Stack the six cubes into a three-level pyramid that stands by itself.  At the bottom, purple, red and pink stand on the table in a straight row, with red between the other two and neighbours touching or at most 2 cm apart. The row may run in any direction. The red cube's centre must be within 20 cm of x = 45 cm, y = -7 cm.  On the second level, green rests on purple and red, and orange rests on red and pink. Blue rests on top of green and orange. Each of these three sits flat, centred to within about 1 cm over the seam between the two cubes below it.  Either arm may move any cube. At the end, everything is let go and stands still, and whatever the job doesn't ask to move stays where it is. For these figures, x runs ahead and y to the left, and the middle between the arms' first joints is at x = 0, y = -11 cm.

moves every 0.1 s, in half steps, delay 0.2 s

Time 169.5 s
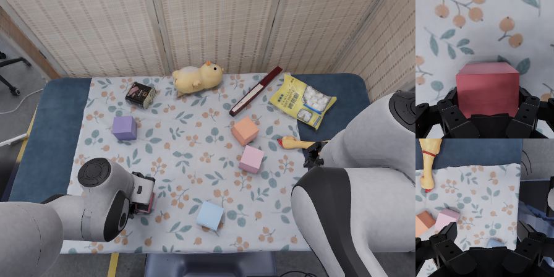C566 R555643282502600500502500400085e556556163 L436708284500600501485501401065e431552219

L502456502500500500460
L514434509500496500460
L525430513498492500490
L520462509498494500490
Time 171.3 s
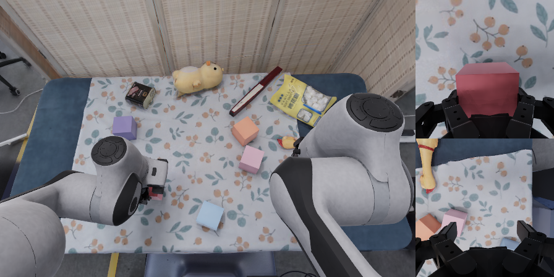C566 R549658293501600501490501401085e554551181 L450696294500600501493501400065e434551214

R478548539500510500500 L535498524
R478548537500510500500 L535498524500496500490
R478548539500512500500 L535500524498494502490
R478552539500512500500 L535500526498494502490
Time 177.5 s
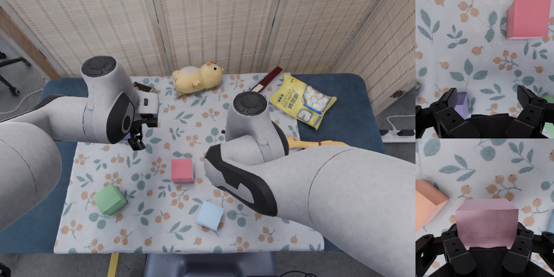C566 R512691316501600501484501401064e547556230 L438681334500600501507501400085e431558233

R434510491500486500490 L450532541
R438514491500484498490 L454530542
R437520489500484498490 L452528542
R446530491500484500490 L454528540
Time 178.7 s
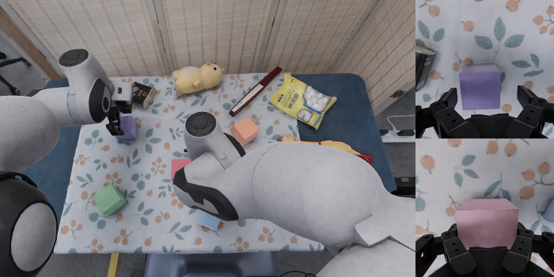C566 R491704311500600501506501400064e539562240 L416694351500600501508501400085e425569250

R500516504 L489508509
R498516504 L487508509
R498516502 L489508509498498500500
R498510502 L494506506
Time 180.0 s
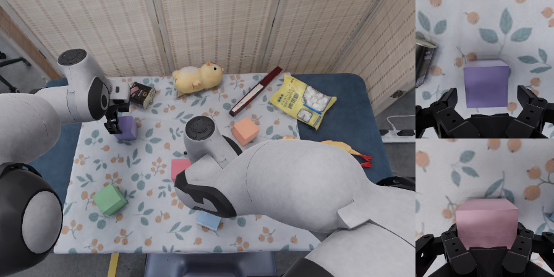C566 R490708311501600501505501400074e539564242 L414703352500600499508499400085e424573255

R500450500500500500506 L500516502
R500430496 L500508502
R508424502498494500500 L500508502502500500460
R518432509498486500500 L500508502502500500460
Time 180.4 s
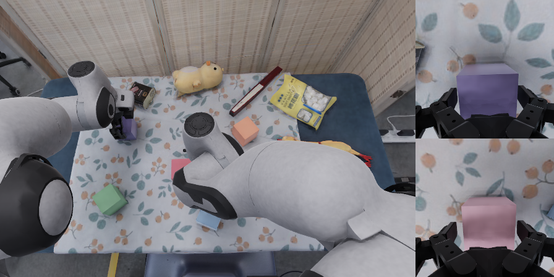C566 R490699312501600502505502400085e540561238 L414708353500600500508500400085e424577258

R529446524498484500500 L500502500500500500460
R534448532498486500500 L500500498500500500460
R538452534498486500500 L500474498500500500460
R540456534498486502500 L502448498500500500460
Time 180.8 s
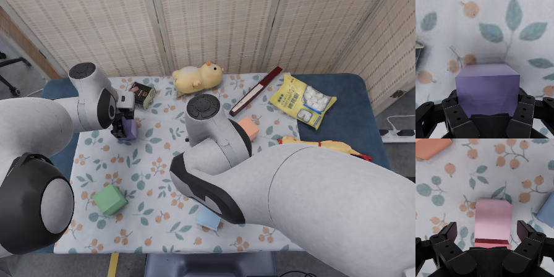C566 R496686317501600502517501401085e543557231 L414708353500600500508500400065e424575257

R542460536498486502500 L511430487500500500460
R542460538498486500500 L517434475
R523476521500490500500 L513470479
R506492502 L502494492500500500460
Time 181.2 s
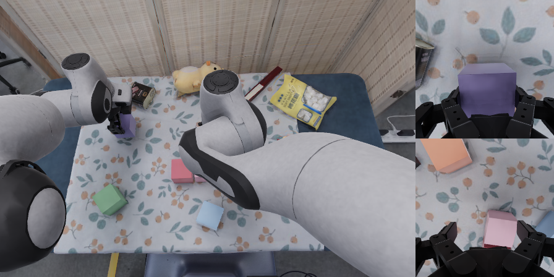C566 R504677325501600501526501403085e546556230 L416696351500600500508500400055e425572253

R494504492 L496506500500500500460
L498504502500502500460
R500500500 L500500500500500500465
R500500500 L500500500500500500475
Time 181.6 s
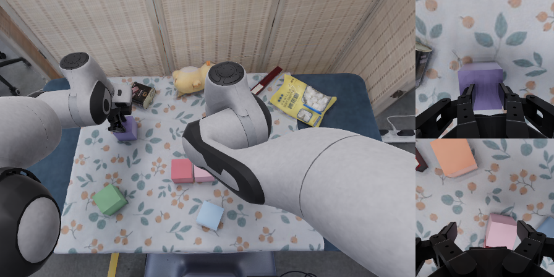C566 R504677325501600502527501404085e546556230 L416697350500600500508500400025e425570251

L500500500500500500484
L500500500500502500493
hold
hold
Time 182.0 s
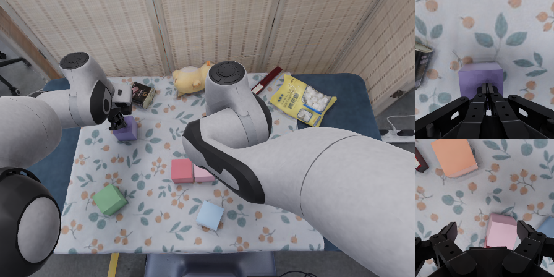C566 R504677325501600502527501404085e546556230 L416696350500600500508500400001e425570251

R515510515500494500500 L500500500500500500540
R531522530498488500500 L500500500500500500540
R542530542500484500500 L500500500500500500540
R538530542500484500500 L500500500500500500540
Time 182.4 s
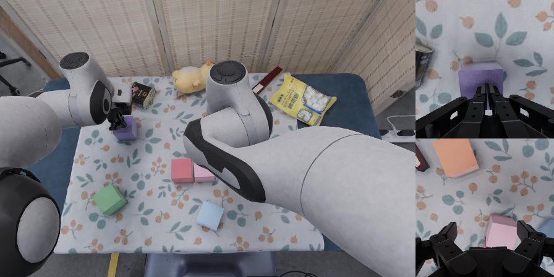C566 R508680329500600501533501406085e547557233 L416696350500600500508500400017e425570251

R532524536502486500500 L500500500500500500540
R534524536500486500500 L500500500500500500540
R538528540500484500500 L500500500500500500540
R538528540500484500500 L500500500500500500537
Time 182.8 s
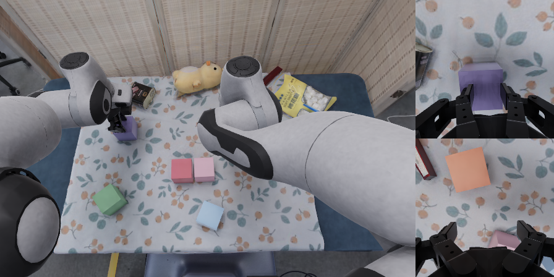C566 R515684335500600501542501409085e549560239 L416696350500600500508500400048e425570251

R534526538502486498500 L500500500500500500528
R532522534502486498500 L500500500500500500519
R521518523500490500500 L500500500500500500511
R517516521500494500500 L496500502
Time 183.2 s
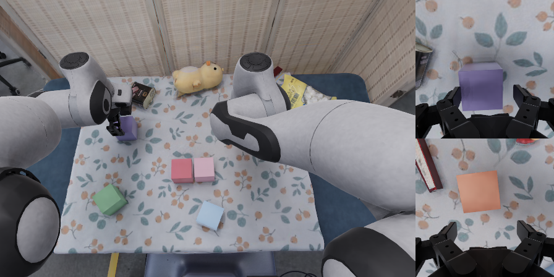C566 R522690342500600501552501414085e551564245 L416696350500600500508500400083e425570251

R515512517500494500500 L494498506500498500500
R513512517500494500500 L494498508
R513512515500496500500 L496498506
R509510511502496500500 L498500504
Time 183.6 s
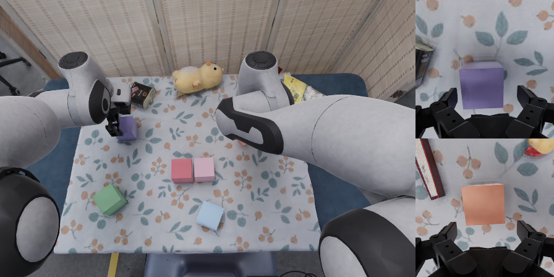C566 R526693346500600501555501417085e552566249 L415696351500600500509500400084e425570251

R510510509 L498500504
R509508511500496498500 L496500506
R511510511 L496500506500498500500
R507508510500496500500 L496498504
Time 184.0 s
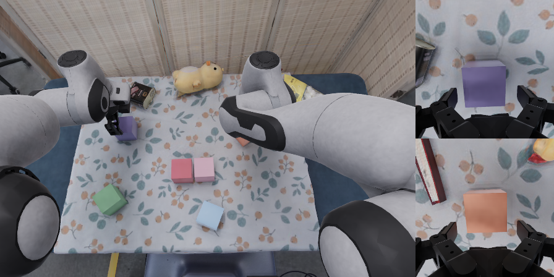C566 R528694347500600501557501418085e553568250 L414696352500600500509500400084e425570251

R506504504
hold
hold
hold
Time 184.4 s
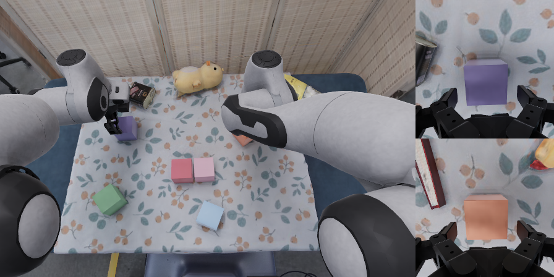C566 R529695349500600501559501419085e553569251 L414696352500600501510501400084e425571252

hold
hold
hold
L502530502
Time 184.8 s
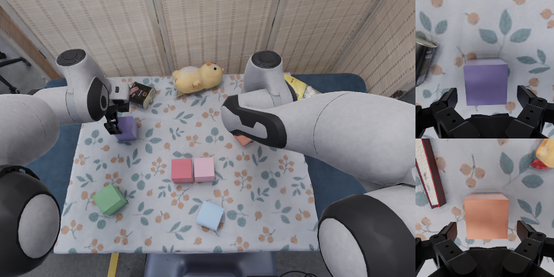C566 R529695349500600501559501419085e553569251 L414696352500600500510500400084e425572253

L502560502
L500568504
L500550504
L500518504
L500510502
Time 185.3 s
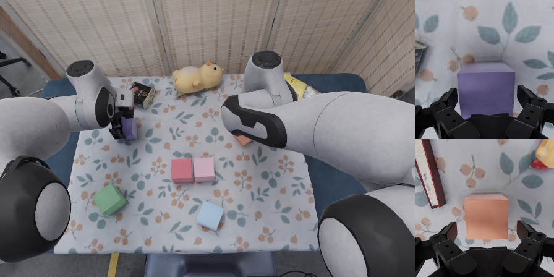C566 R529695349500600501559501419085e553569251 L414707352500600500510500400084e424575257

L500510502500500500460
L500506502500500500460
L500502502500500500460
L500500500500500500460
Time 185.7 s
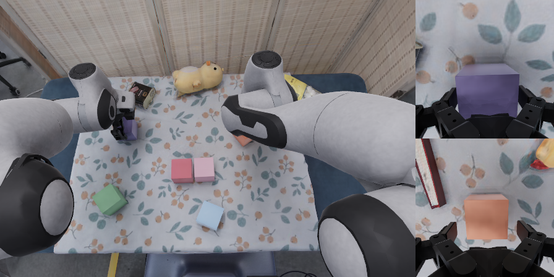C566 R529695349500600501559501419085e553569251 L414709352500600500510500400068e424577258

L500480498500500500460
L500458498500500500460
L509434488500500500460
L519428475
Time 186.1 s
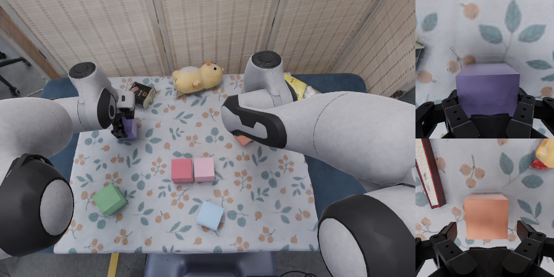C566 R529695349500600501559501419085e553569251 L414703353500600500510500400065e425574255

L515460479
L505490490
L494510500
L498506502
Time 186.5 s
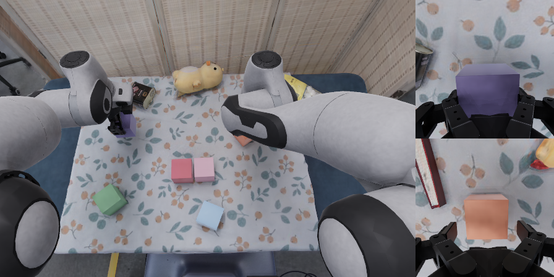C566 R529695349500600501559501419085e553569251 L417695349500600500510500400065e426569250

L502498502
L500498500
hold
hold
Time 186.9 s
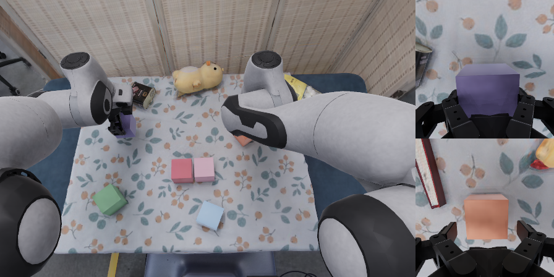C566 R529695349500600501559501419085e553569251 L417696350500600500510500400065e426569250

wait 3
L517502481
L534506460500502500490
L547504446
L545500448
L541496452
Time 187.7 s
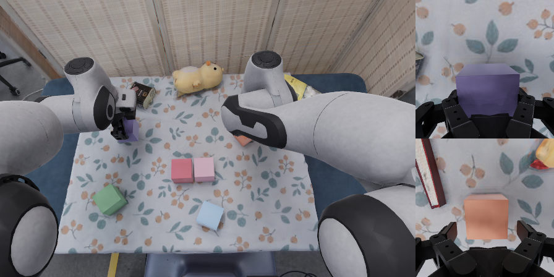C566 R529695349500600501559501419085e553569251 L423697342500600500509500400065e427566246

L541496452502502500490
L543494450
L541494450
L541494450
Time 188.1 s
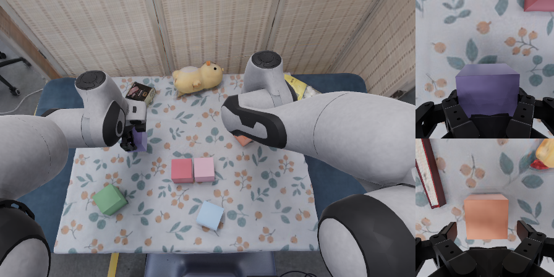C566 R529695349500600501559501419085e553569251 L431696333500600500507500400065e430562240

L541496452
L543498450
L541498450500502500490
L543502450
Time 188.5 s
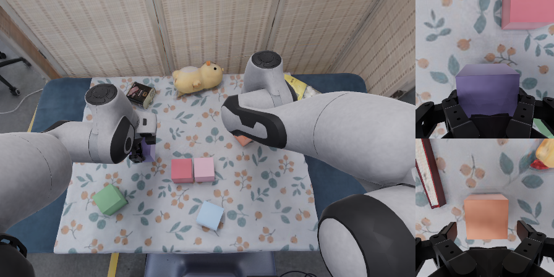C566 R529695349500600501559501419085e553569251 L440695322500600500507500400065e432558233

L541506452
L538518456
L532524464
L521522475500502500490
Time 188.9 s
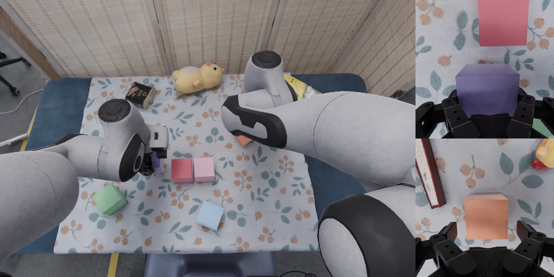C566 R529695349500600501559501419085e553569251 L449698311500600500506500400065e434555229

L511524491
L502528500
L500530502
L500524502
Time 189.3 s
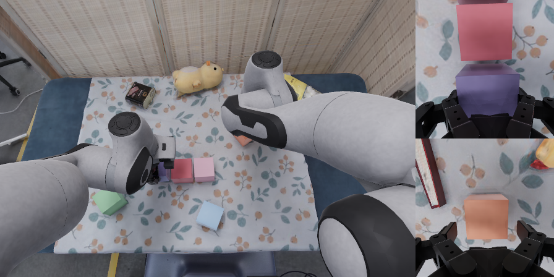C566 R529695349500600501559501419085e553569251 L451702308500600500505500400065e435556229

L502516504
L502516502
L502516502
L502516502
